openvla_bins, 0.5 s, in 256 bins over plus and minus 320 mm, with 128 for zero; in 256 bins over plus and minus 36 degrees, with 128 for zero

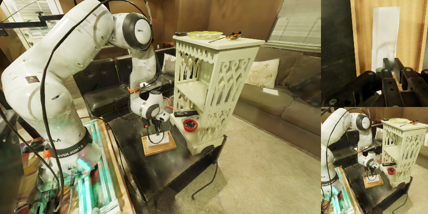R -23 198 909, 2 83 56, -26 -53 81, 9. Camera 824, -3 -81 -58

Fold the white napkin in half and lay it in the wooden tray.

129 136 132 128 128 128 0
